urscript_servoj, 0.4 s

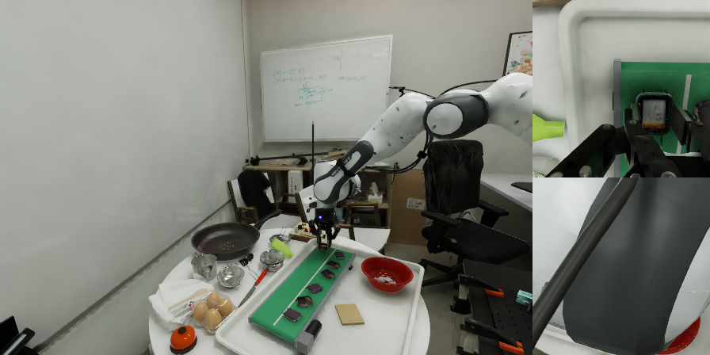R joints -10 53 -7 -87 9 139 -108, 674 -193 76, 0 1 -100, -100 4 0, 35. Camera 331 745 604, 53 -81 -24, -84 -54 -4
servoj([-0.1811, 0.9192, -0.1188, -1.5160, 0.1551, 2.4328, -1.8812])
rq_move(152)

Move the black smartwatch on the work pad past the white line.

servoj([-0.1845, 0.9433, -0.1163, -1.5044, 0.1582, 2.4466, -1.8839])
rq_move(255)
